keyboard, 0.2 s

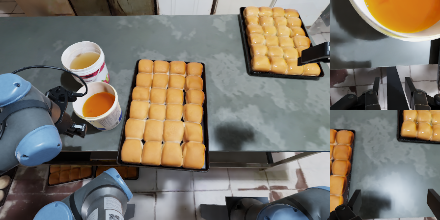R 377 331 307, 2 87 49, 100 -1 -3, 88. L -332 594 216, 0 100 5, 100 1 -6, 36. Camera 753, -1 88 47, 100 2 0

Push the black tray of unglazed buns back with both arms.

L> d19 f6 s16
